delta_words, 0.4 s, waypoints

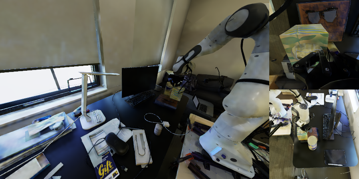R 484 367 848, 11 99 12, -78 1 62, 13. Camera 576, 4 45 89, 100 -8 0

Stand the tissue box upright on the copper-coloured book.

R right 7 down 6 away 7 tipaway 1 close 13
